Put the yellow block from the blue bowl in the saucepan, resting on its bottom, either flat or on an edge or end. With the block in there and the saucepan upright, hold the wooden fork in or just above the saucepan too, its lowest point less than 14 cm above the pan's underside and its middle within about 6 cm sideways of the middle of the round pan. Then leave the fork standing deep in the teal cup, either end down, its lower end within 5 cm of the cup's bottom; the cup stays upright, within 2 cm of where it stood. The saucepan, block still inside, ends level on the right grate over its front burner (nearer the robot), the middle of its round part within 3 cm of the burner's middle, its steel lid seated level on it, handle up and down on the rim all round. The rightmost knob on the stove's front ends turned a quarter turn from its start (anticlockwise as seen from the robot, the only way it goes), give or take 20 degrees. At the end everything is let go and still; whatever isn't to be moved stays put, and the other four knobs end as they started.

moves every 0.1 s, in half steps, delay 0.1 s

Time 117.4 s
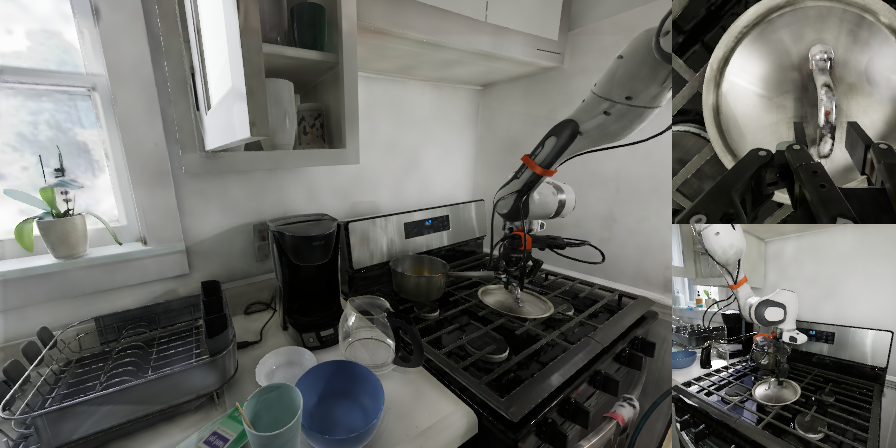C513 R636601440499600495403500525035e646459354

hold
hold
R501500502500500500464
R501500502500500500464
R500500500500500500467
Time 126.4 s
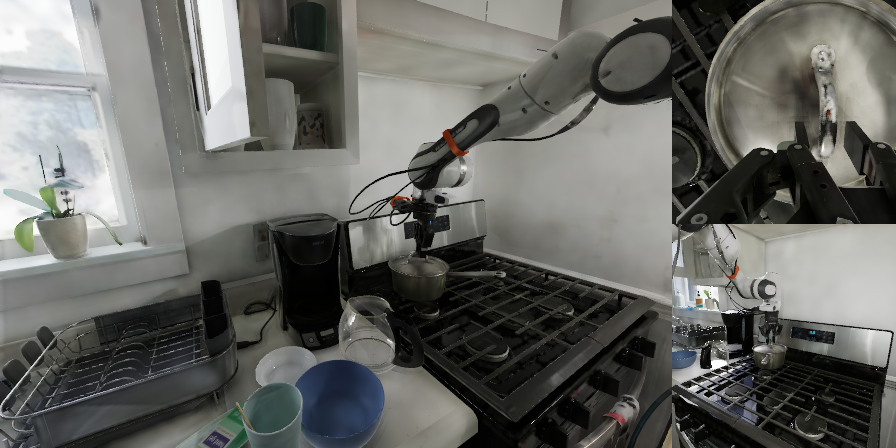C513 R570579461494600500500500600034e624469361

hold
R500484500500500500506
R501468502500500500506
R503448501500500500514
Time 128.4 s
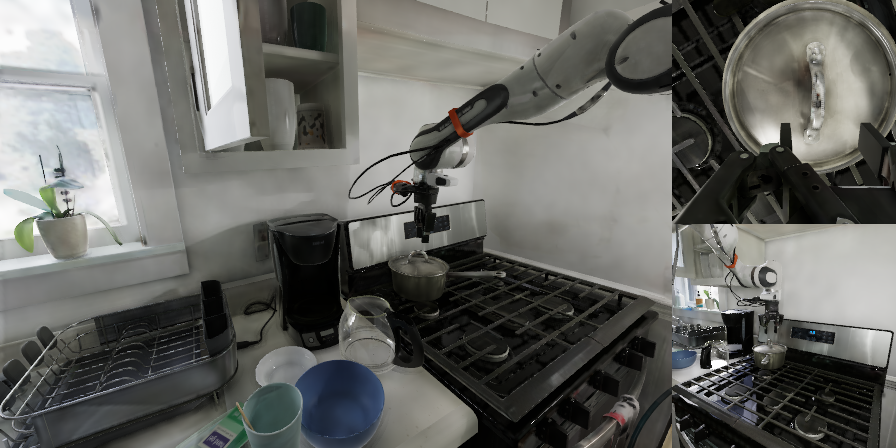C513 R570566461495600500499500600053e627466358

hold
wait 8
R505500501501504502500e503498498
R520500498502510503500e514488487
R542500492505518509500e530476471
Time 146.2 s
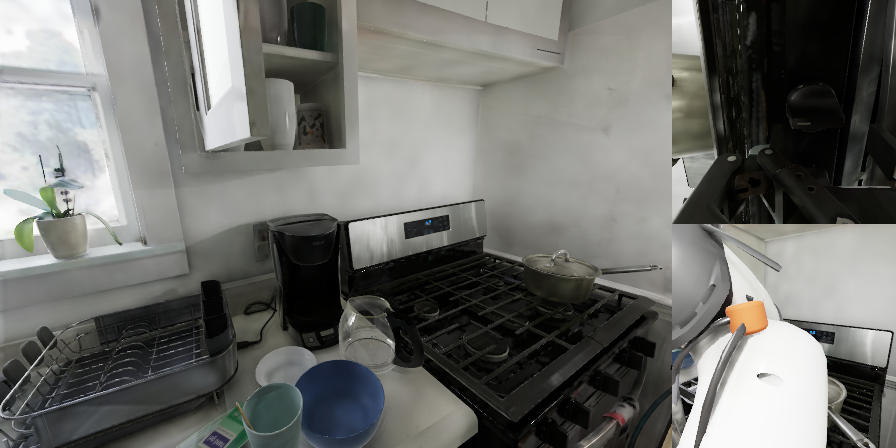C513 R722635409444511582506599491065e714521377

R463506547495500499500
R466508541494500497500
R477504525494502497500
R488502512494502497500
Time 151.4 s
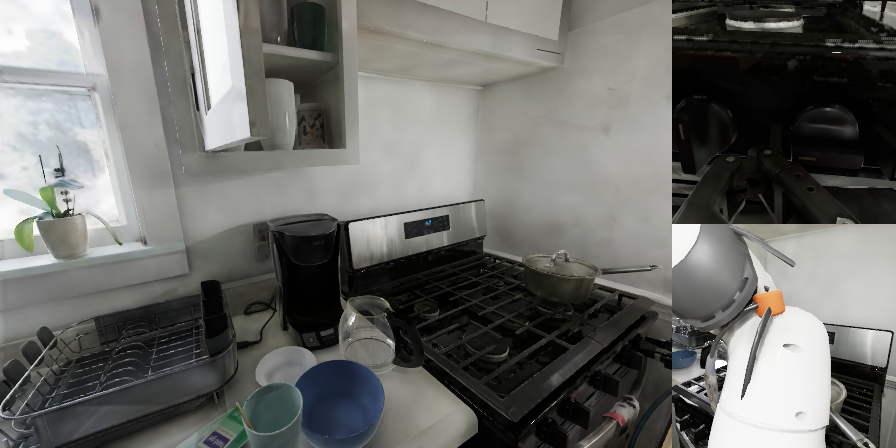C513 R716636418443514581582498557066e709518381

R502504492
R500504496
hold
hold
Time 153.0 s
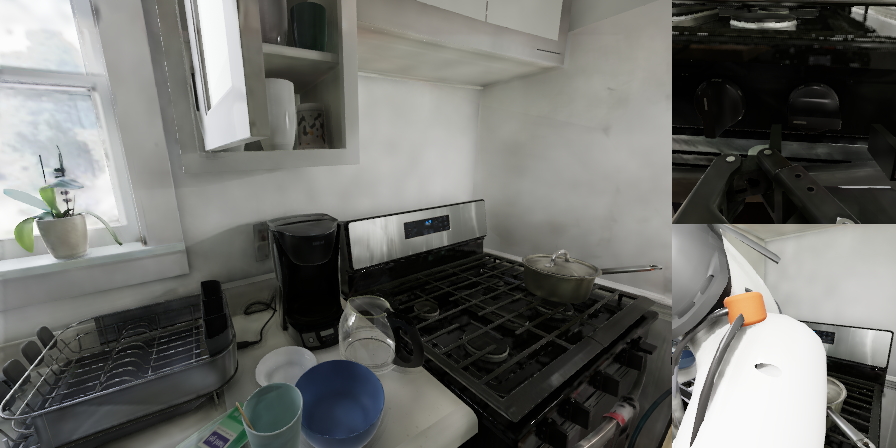C513 R724635407444513582583498556066e714520376

hold
hold
hold
hold
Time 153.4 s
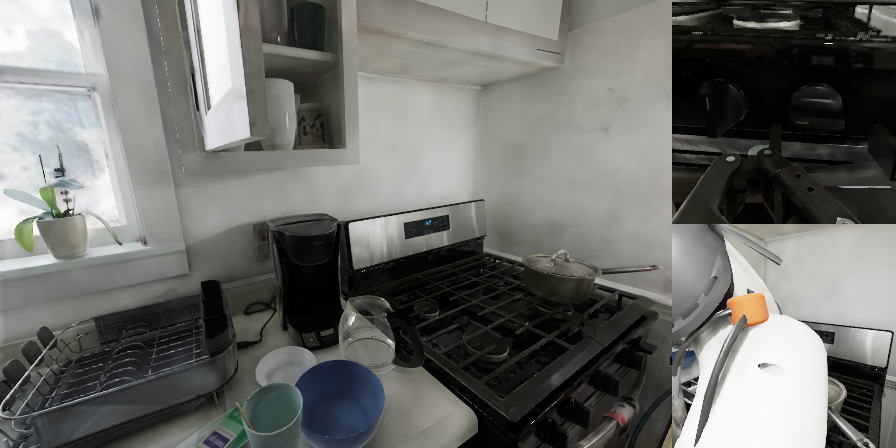C513 R723635407444513582582498557066e714520376

hold
hold
hold
hold
hold
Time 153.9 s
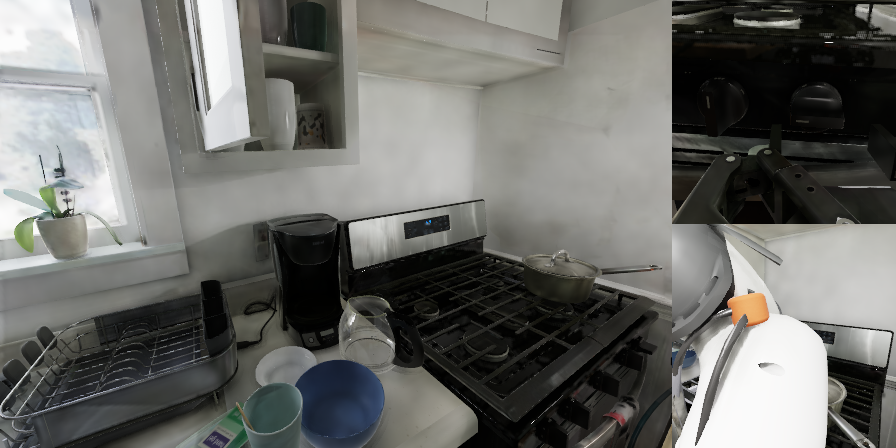C513 R723635407444514581582498557066e714520376

hold
hold
hold
hold
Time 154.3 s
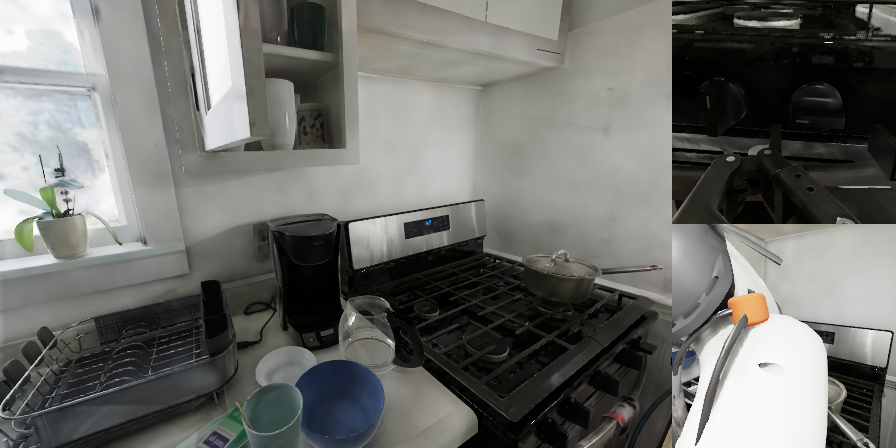C513 R723635407444514581582498557066e714520376

hold
hold
hold
hold
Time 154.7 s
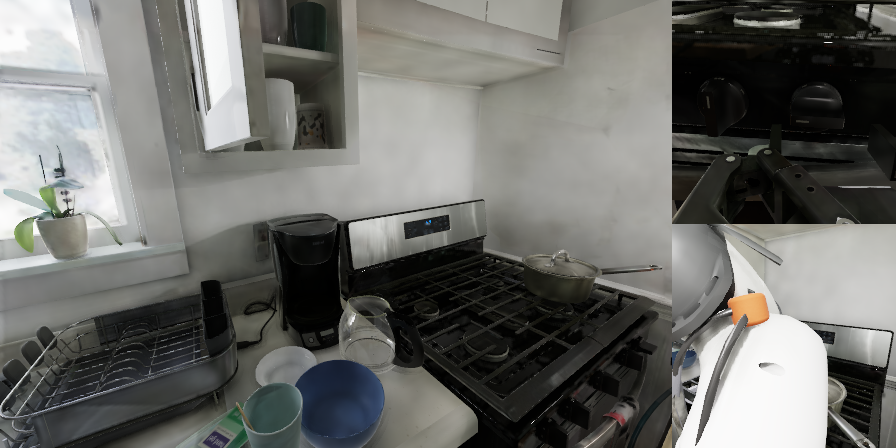C513 R723635407444514581582498557066e714520376

hold
hold
hold
hold
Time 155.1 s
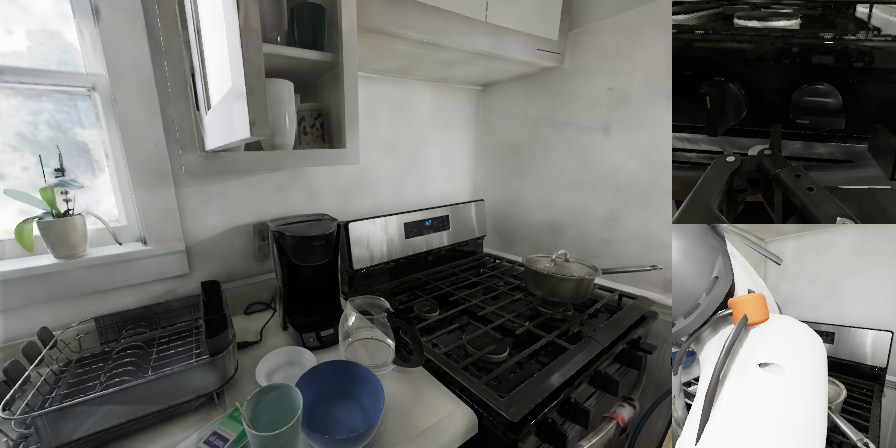C513 R723635407444514581582498557066e714520376

done
